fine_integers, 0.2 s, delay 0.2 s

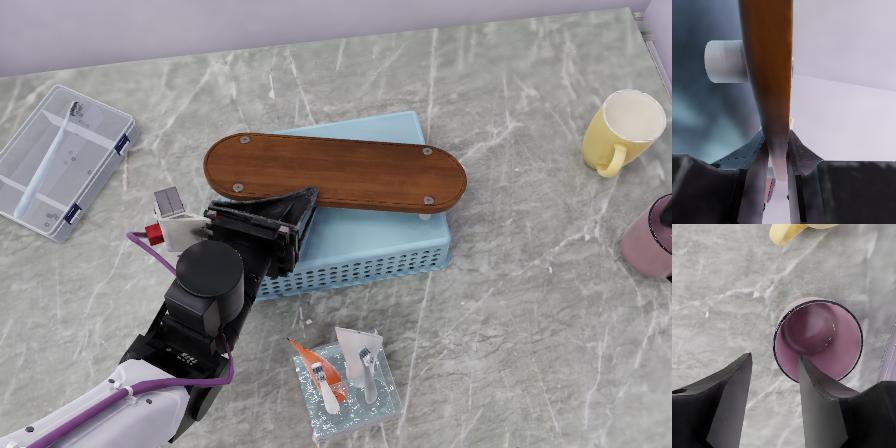R 342 -406 153, 56 10 -82, 17 -99 0, 36. L 418 11 141, 88 -40 -25, 24 -9 97, 14. Camera 134 15 743, 38 -6 -92, -14 -99 0
34214,-40641,15339,-29403,-2504,-9199,3581,41849,1112,14101,15884,10406,7803,1383

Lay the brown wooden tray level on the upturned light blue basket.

34218,-40663,15351,-29416,-2505,-9202,3646,42593,1164,13737,15380,10610,8131,0
